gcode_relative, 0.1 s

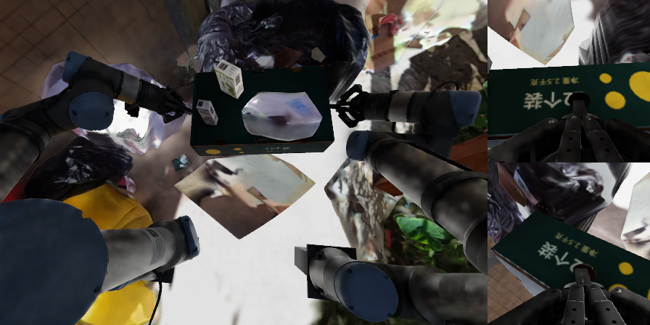R 515 -270 607, 40 67 -63, -81 -7 -59, 1. L 474 201 604, 13 -64 -76, 99 8 10, 0. Camera 112 -42 1200, 31 7 -95, 8 -100 -5

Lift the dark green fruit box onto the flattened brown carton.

T1 G91 G1 X-17.6 Y7.4 Z-11.3 A0.8 B0.0 C0.1 S1.3
T2 G91 G1 X-13.6 Y8.0 Z-11.3 A-0.8 B-0.1 C-0.5 S0.0
